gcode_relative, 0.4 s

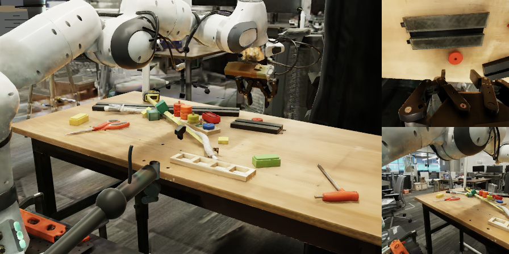R 854 -174 62, 28 1 -96, -8 100 -1, 51. Camera -446 -809 437, 78 54 -30, 57 -82 0

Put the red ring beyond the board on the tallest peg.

G91 G1 X-0.7 Y0.0 Z-0.8 A0.0 B0.0 C0.0 S50.2
